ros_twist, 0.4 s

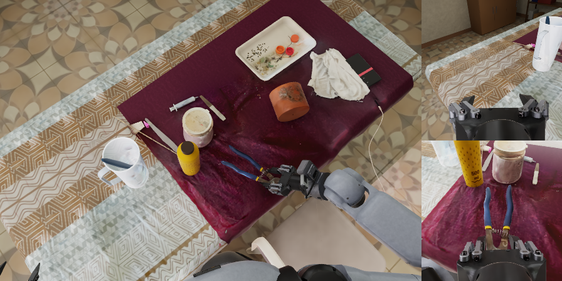R 326 -267 68, 49 43 -76, 66 -75 0, 46. L 290 459 181, 75 -29 -59, -36 -93 0, 90. Camera 99 -5 1158, 35 -12 -93, -32 -95 0

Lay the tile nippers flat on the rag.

right_twist: {linear: {x: 0.017, y: -0.043, z: 0.027}, angular: {x: 0.00, y: 0.00, z: -0.06}}
right_gripper: {position: 0.001}
left_twist: {linear: {x: 0.000, y: 0.000, z: 0.000}, angular: {x: 0.00, y: 0.00, z: 0.00}}
left_gripper: {position: 0.090}
